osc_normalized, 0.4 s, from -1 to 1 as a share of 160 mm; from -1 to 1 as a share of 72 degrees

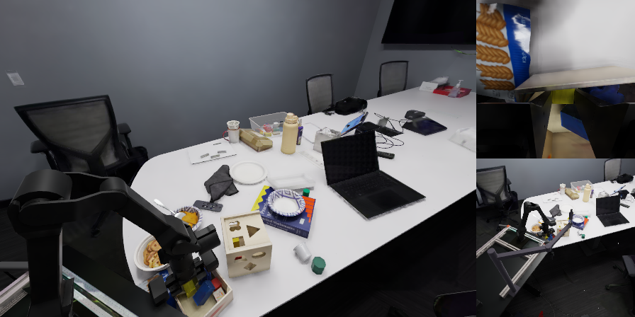R 220 -143 35, -1 4 -100, 86 -51 -3, 28. Camera 32 -416 667, 76 37 -54, 41 -91 -4

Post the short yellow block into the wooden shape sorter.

[0.003, 0.001, 0.148, 0.002, 0.000, 0.001, 0.46]
